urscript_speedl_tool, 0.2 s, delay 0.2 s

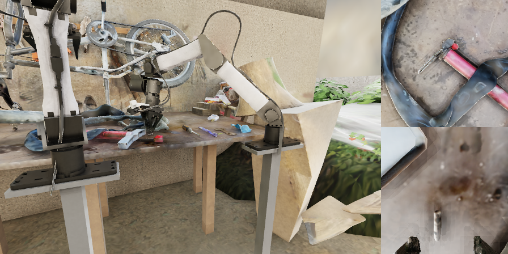R -170 173 770, -10 99 -8, -63 0 78, 35. L -424 -96 637, -18 88 45, 92 -2 40, 94. Camera 207, 0 22 98, 100 0 0

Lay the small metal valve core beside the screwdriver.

speedl(in_tool([-0.001, -0.002, 0.027, 0.00, 0.00, 0.00]), a=5) # right
rq_move(162) # right
speedl(in_tool([0.000, 0.000, 0.000, 0.00, 0.00, 0.00]), a=5) # left
rq_move(0) # left
